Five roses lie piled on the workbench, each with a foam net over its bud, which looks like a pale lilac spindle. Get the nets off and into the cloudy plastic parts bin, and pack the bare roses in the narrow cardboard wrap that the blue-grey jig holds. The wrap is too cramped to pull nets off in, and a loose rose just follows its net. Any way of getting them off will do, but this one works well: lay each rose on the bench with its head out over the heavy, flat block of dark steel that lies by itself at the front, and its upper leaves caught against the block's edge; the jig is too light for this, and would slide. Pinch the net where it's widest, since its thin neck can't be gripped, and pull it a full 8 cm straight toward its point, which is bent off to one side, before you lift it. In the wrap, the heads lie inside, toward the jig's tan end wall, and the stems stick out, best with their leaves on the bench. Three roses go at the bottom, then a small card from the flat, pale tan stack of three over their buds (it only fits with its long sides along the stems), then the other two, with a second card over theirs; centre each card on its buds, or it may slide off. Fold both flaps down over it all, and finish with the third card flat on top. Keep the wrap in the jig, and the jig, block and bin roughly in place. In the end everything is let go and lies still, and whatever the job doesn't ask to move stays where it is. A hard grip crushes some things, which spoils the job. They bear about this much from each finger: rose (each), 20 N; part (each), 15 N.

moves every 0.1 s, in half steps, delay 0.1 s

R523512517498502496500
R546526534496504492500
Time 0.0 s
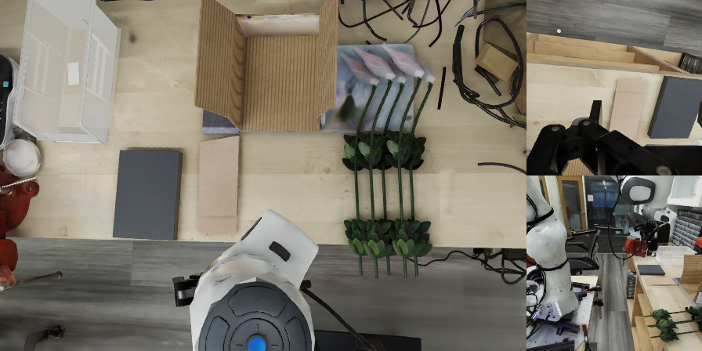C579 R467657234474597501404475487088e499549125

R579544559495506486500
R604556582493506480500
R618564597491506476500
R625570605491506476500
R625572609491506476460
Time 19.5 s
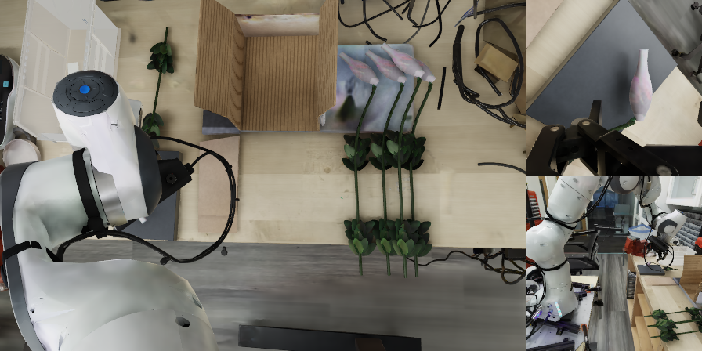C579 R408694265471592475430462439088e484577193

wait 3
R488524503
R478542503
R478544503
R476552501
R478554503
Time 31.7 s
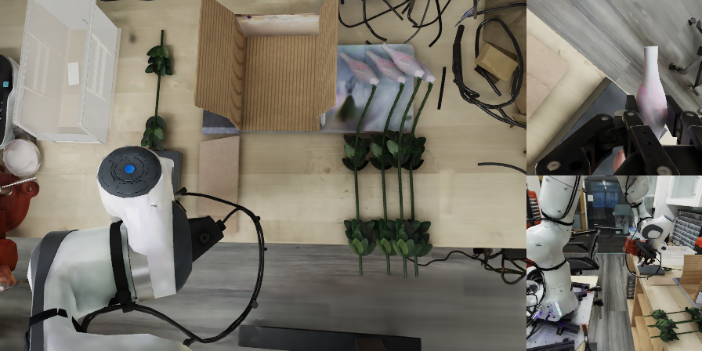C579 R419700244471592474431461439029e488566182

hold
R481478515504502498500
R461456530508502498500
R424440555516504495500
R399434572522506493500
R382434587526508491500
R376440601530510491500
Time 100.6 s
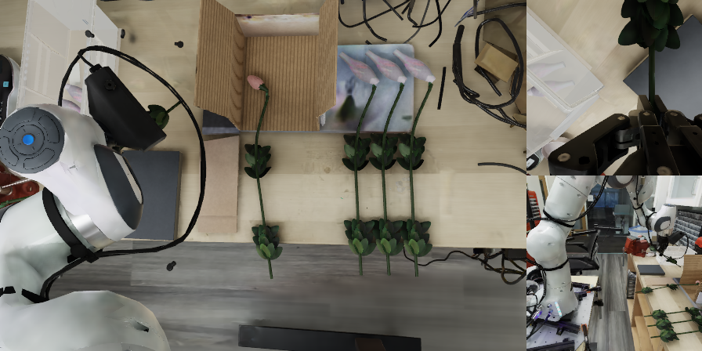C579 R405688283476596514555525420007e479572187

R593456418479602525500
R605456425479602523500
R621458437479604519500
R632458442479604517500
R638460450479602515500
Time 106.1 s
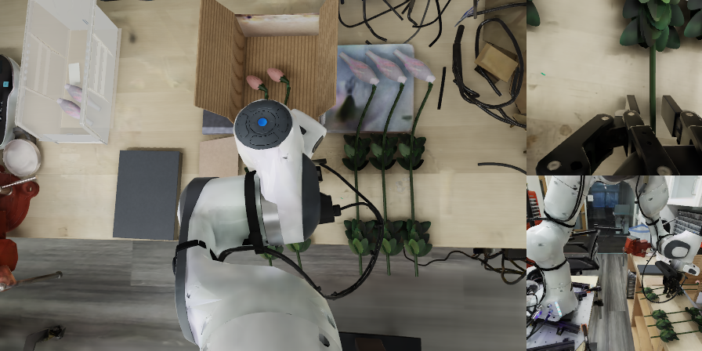C579 R480717268499599485401497486029e494572190

R504414506502500500500
R510392502502500498500
R540380488506504492500
R567378477511506485500
R601400474511512483500
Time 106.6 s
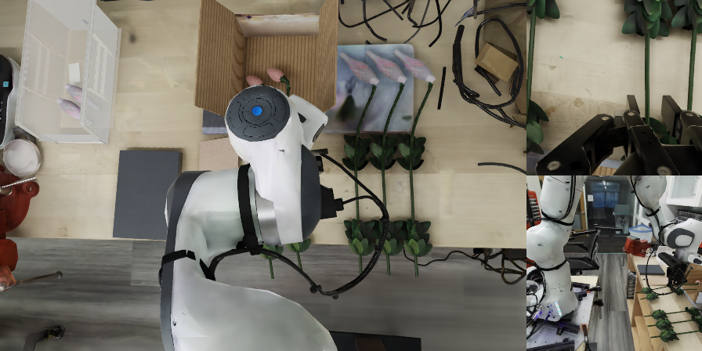C579 R482702272500600490401498486029e494566183

R627422476509514482500
R628458486503518486500
R622486497497518488500
R600512504494516492500
R584524508490514494500
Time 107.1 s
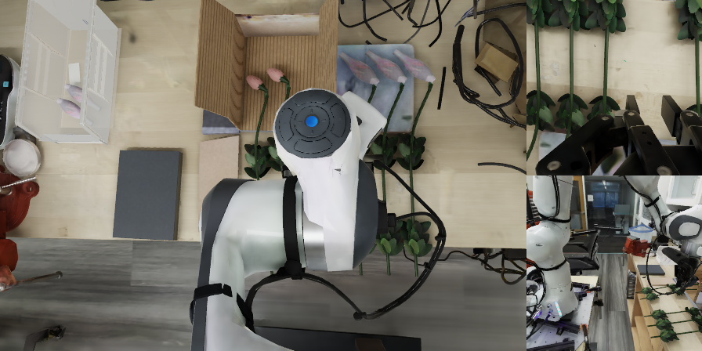C579 R503690271505600496400505496029e498560174

R559540511490508494500
R539550512492504496500
R521542511494500496500
R513530511496498496500
R509516516
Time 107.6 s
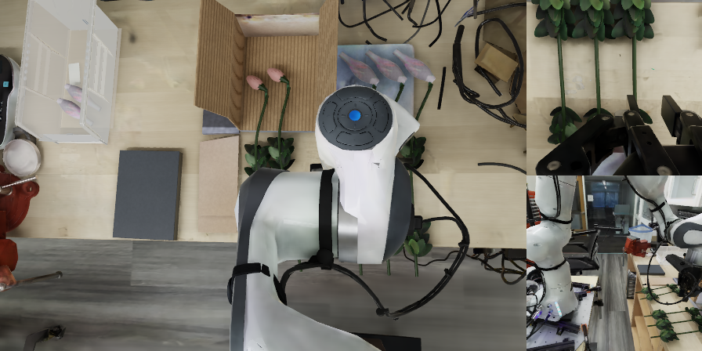C579 R511696270505600492400505501029e500562177

R509508516
R509504516
R509506516
R509506512
R508506508
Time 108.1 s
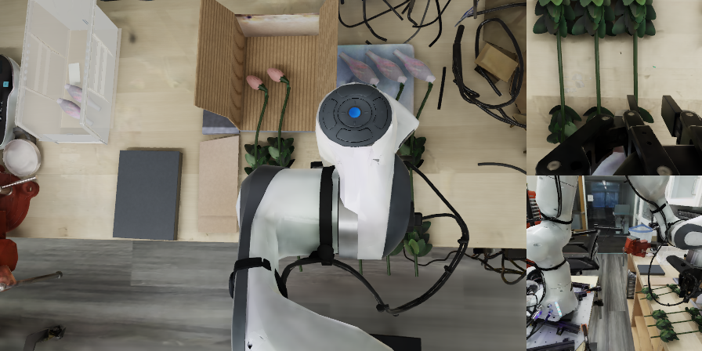C579 R512696271505600492400506501029e500563179

R506504504
hold
hold
R498496496
R498496496
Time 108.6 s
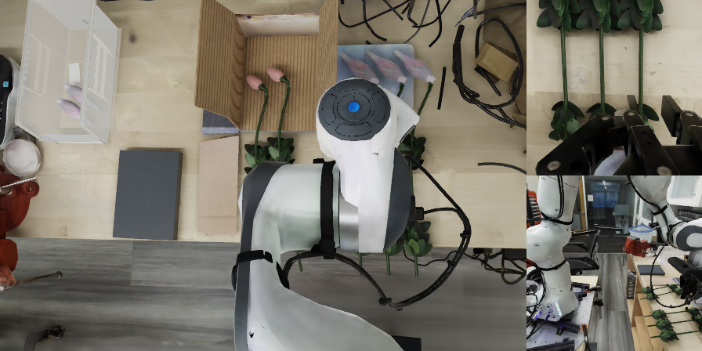C579 R513698272507599492400507500029e500564180

R500496494
R500496494
R500496496
R500496496
R500496498
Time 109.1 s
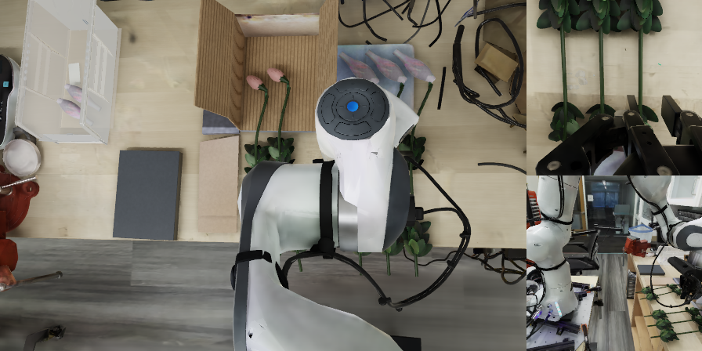C579 R513698272507599491400507500029e500564180

R500496498
R498496498
R498498498
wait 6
R502526490
R503554482
R503578480
R507598486
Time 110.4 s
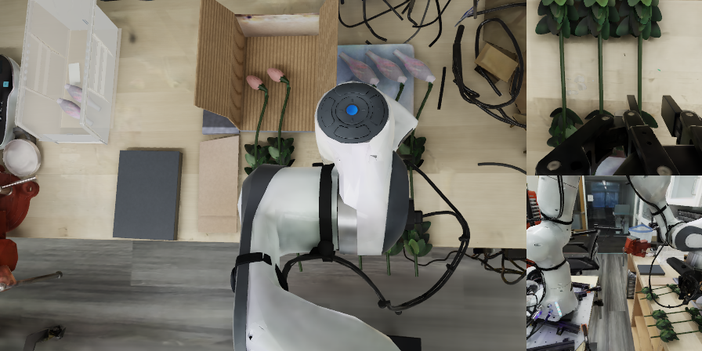C579 R512700270507599490400507500029e500564181

R510606494
R510604500
R508578506
R506550510
R507528514
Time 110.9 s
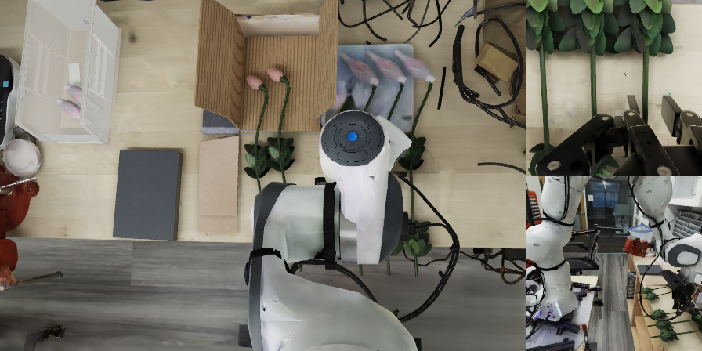C579 R513715266506599489400506499029e500569187

R507514516
R507510516
R507512514
R504512510
R502510506
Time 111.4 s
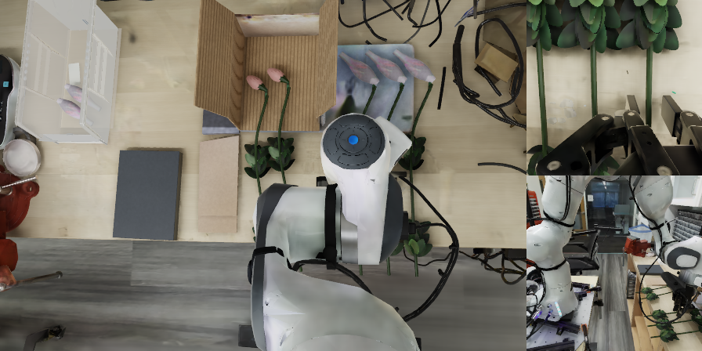C579 R513716267507599491400507500029e500570188

R500506504
R500502502500502500478
R500498502500502500478
R500498500500502500480
R500498498500500500490
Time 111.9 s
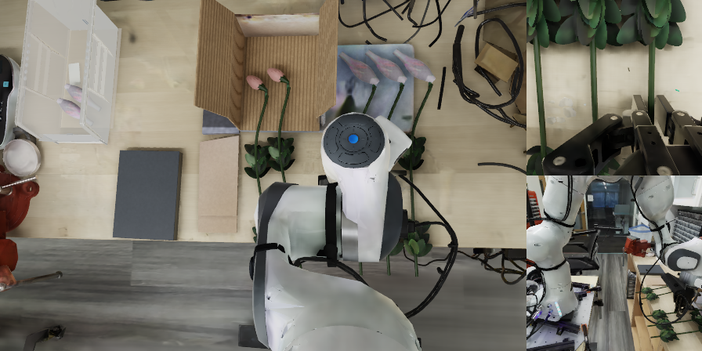C579 R514717268507599492400507501008e501571189

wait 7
R500482498
R500466498
R500438498
R500412496
R500422492
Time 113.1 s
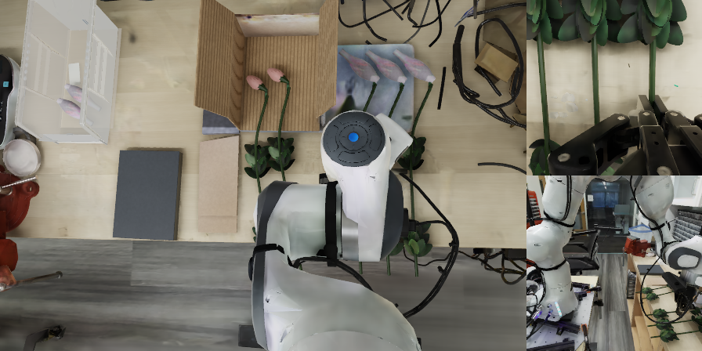C579 R514714269507599492400507501007e500570188

R500442490
R497466488
R497486484
R497492484
R497492488
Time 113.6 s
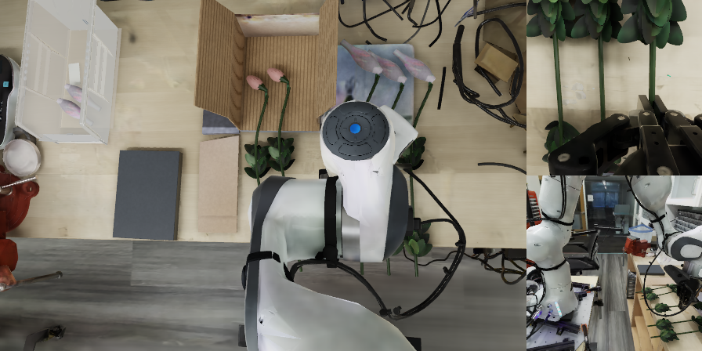C579 R514707269507599492400507501007e500566183

R498490492
R498492496
R498494498
hold
hold
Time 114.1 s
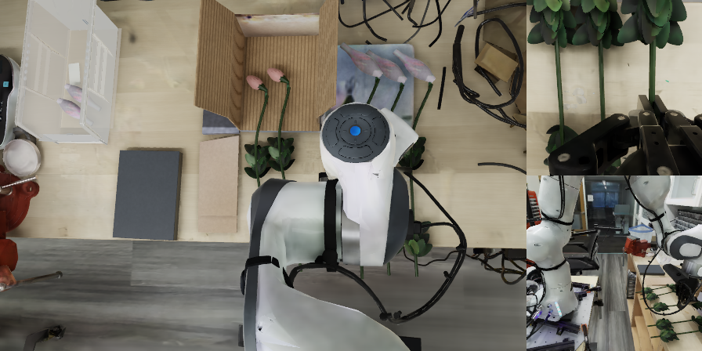C579 R514706268507599492400507501007e500565182

hold
hold
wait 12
R510468500502504502500
R520434497504504502500
R530388497514512503500
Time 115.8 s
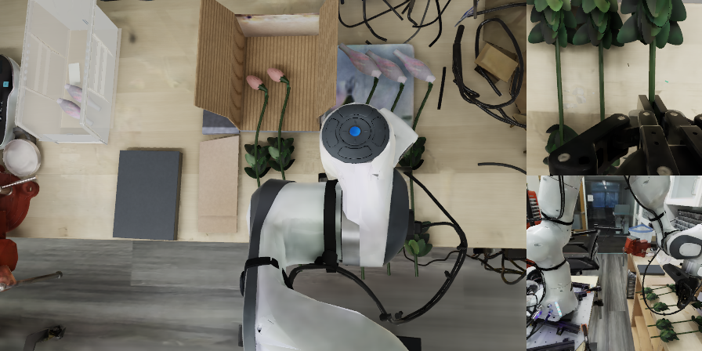C579 R514704268507599492400507501007e500563179

R536354496522518507500
R536326492530520511500
R533314487537520512500
R511312487540504510500
R490314492542490508500
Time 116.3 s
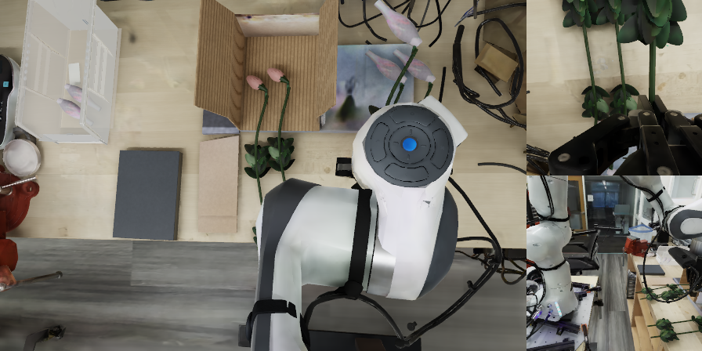C579 R520679272503600508401502511007e501556165

R450344504538460500500
R421372515534436491500
R393416525525418481500
R377446531519410473500
R377470537515406467500
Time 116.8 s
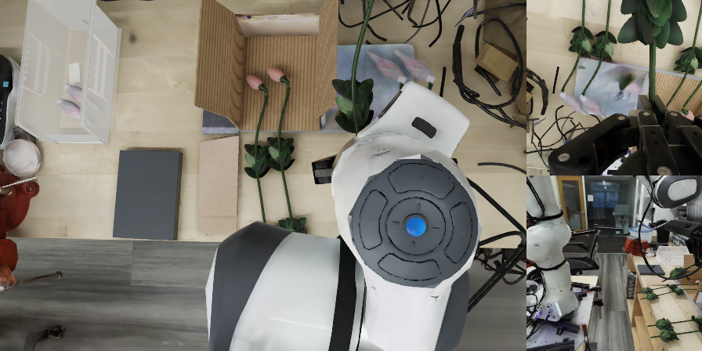C579 R506651276499596529404506474007e498550146

R384480539512402461500
R390484545510402460500
R390484553508402458500
R391488561508402458500
R389492567506402458500
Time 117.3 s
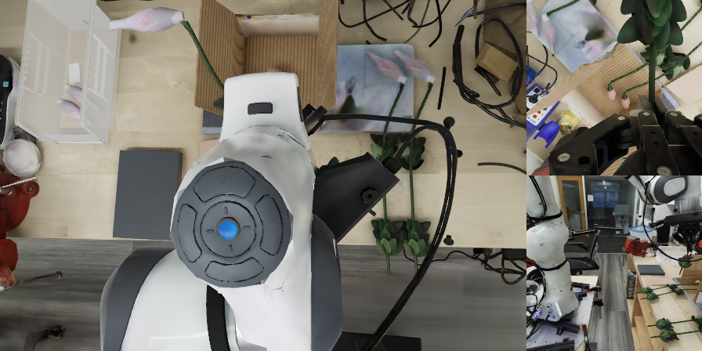C579 R482648281501594533442528424007e495550148

R387498569504402458500
R383500571504402456500
R381504571502402456500
R381506569502402456500
R379510569500404456500
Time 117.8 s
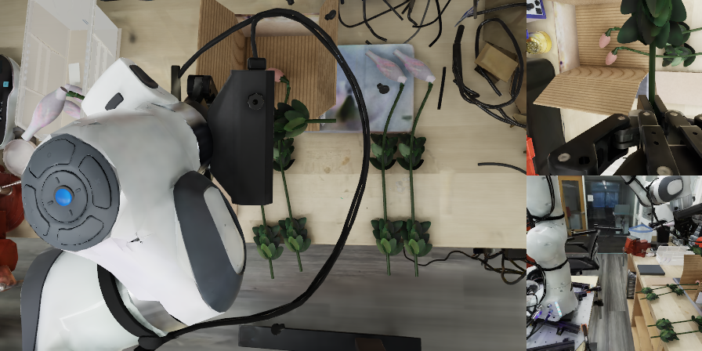C579 R461647288503593537500537407007e491552156

R379512571498404456500
R377522573496404456500
R375532577496404458500
R377554583492406462500
R380574589488408464500
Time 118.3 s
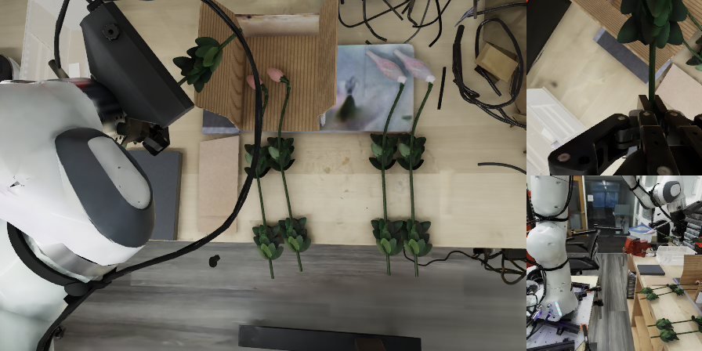C579 R438651296504593537563526427007e485559170

R392602597485416473500
R402624602481422481500
R418644606478436489500
R432658605476446495500
R444664601476458501500
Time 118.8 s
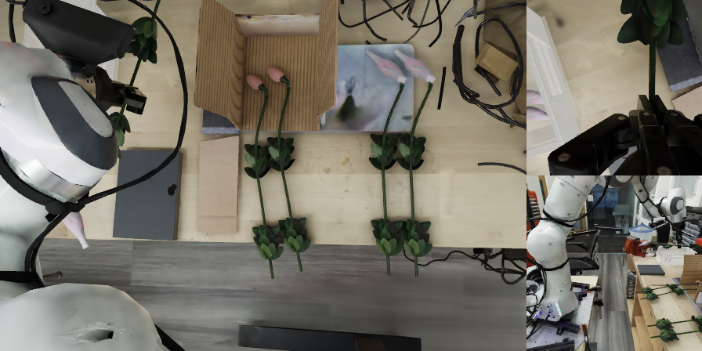C579 R420671307502596526594507467007e478577190

R450666592474466507500
R457658576478476511500
R461646564483482513500
R466622544488488511500
R471604525492494510500
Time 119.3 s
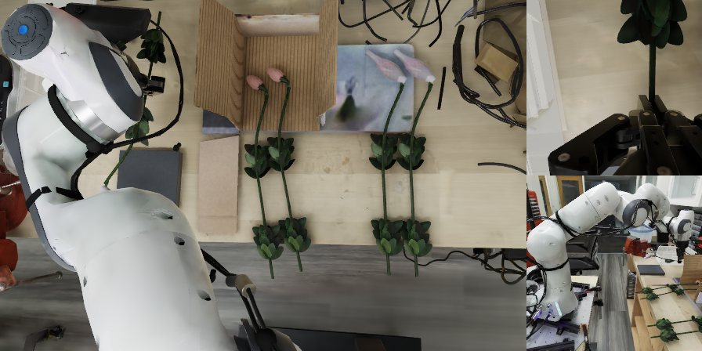C579 R414701317498599511599503486007e472607207

R476584511496498508500
R480568503498500508500
R484538505500500506500
R486516511502500508500
R488504511502500506500
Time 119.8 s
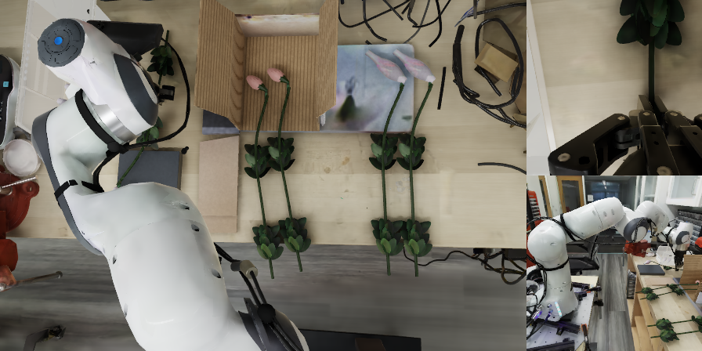C579 R412716317497600508599504488007e469621209

R488502509502500506500
R488502509502500506500
R488502509502502506500
R490502508502502506500
R494502508
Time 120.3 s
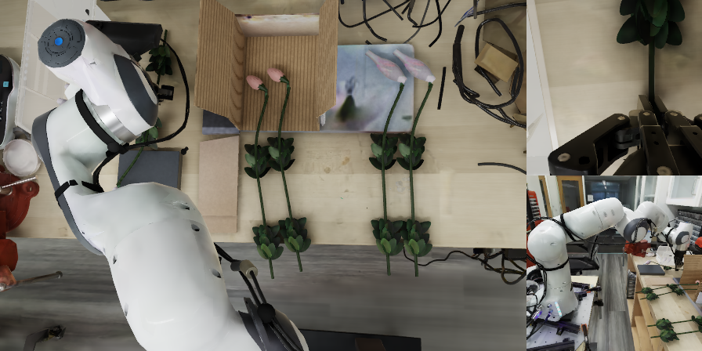C579 R411716317496600508599505488007e469621209

R498502506
R500502504
hold
hold
hold
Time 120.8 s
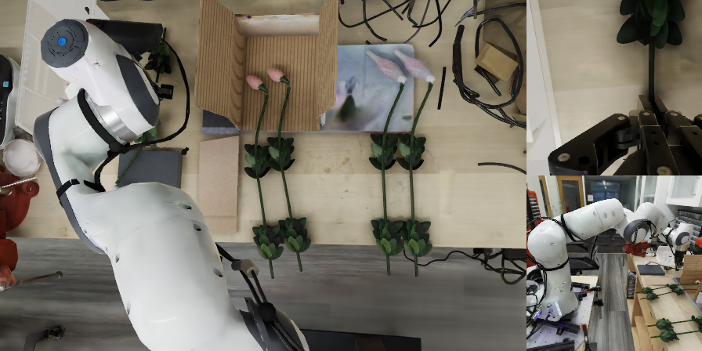C579 R411717318494599509599507487007e469622209

hold
R502500500500500500522
R502500498500498500522
R500500498500498500521
R500500498500500500511
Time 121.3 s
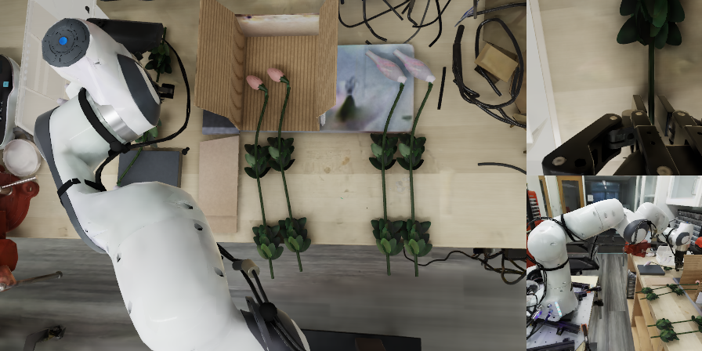C579 R411717318494599509599507487022e469622209

hold
hold
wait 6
R504466496
R506432492
R513394475496522500500
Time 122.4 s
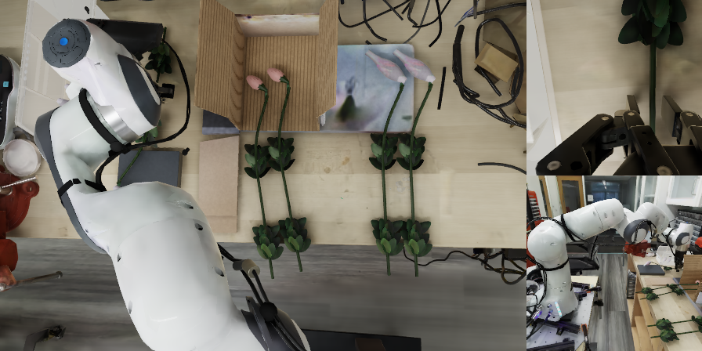C579 R411716319493599510599508488029e470621209

R518364459492542500500
R525368439486568501500
R531382421480584499500
R532412409478594497500
R532434405476598497500
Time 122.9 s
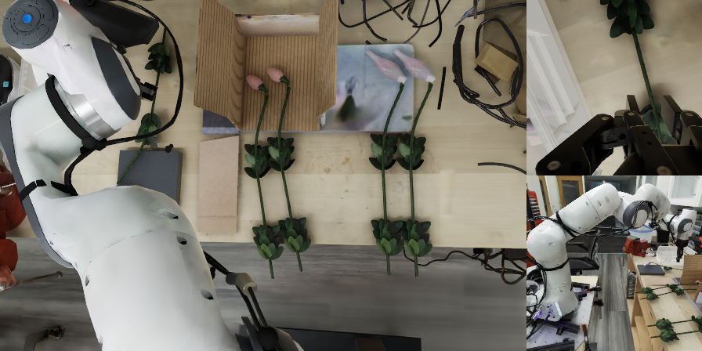C579 R410695314491599508589512457029e472605206

R526454401476602497500
R520466399476602497500
R514474399476602497540
R508476400476602497540
R506478402476600497540
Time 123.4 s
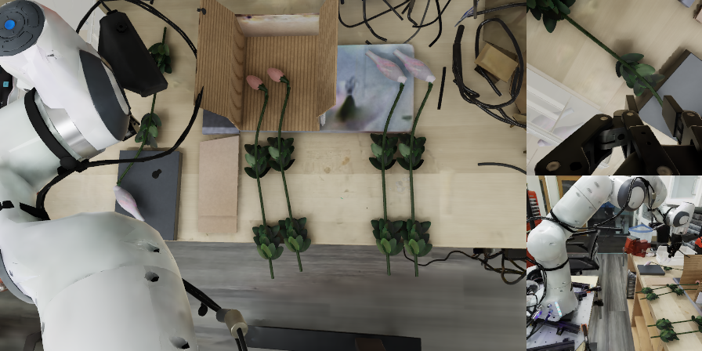C579 R410689299489599497546503411035e474590200

R506478404476600497540
R506484408474600495540
R508488410472600495530
R508494414470598495521
R508498418470594495512
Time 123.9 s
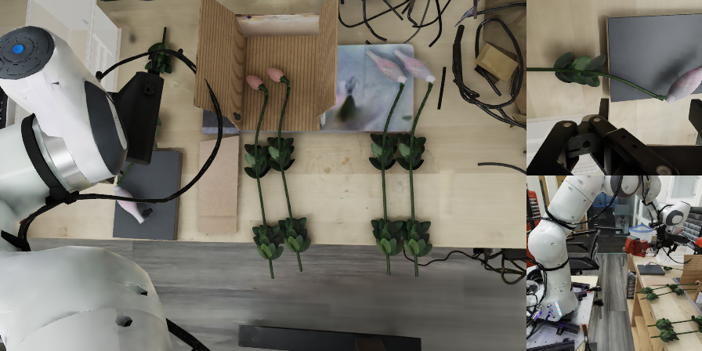C579 R409687282483598486486484402080e475581193

R509502426470586495500
R509506432472576497500
R507508442474566497500
R508512448476558497500
R502520458482542495500
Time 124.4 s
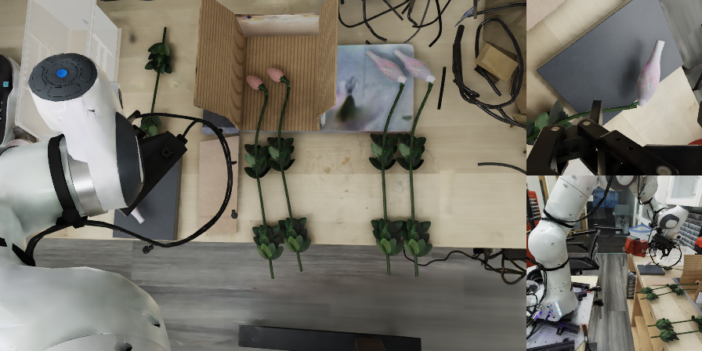C579 R408691269473593476440464428088e476576190

R499528466486530495500
R499518478492518496500
R497508488498512496500
R496500498500508496500
R496494500500506496500
